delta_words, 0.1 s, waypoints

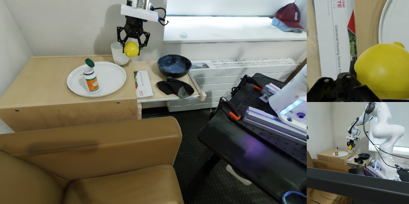R -83 342 632, -15 95 -27, -98 -17 -7, 65. Camera 498, 4 72 69, 100 -5 0

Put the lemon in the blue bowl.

R right 110 up 10 away 30 tipaway 10 ccw 18 tipright 3 close 39
